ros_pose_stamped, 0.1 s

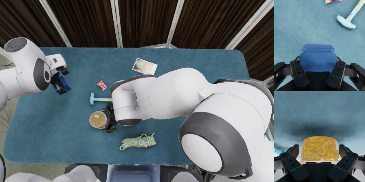R 298 182 22, -8 76 -65, -99 -11 0, 85. L 440 389 133, 0 0 -100, -82 -58 0, 60. Camera 153 -2 864, 36 1 -93, 6 -100 1
right_pose: {position: {x: 0.2984, y: 0.1816, z: 0.0221}, orientation: {x: -0.676, y: 0.606, z: 0.313, w: 0.279}}
right_gripper: {position: 0.0849}
left_pose: {position: {x: 0.4397, y: 0.3886, z: 0.1327}, orientation: {x: -0.888, y: 0.459, z: -0.001, w: 0.000}}
left_gripper: {position: 0.0595}

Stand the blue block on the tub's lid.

right_pose: {position: {x: 0.2966, y: 0.1368, z: 0.0800}, orientation: {x: -0.687, y: 0.598, z: 0.314, w: 0.269}}
right_gripper: {position: 0.0850}
left_pose: {position: {x: 0.4396, y: 0.3889, z: 0.1327}, orientation: {x: -0.889, y: 0.459, z: 0.000, w: 0.001}}
left_gripper: {position: 0.0195}
